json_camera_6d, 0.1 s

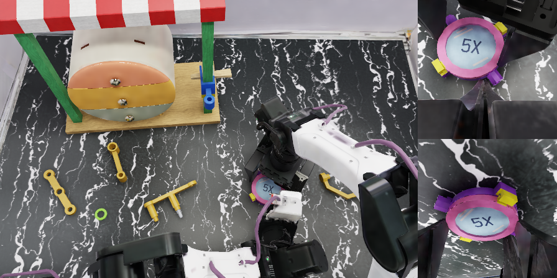R 145 109 872, 2 42 91, 85 47 -23, 79. L 149 165 849, 13 -65 75, 99 12 -7, 0. Camera 853, 0 -44 -90
{"right": {"position": [0.145, 0.109, 0.872], "rotation": [0.527, -0.774, 0.351, 0.850, 0.472, -0.234], "gripper": 0.079}, "left": {"position": [0.149, 0.165, 0.849], "rotation": [0.045, -0.748, -0.662, 0.990, 0.122, -0.070], "gripper": 0.000}}

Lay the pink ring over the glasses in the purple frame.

{"right": {"position": [0.146, 0.110, 0.874], "rotation": [0.676, -0.667, 0.313, 0.737, 0.608, -0.296], "gripper": 0.038}, "left": {"position": [0.149, 0.165, 0.849], "rotation": [0.045, -0.748, -0.662, 0.990, 0.122, -0.070], "gripper": 0.000}}
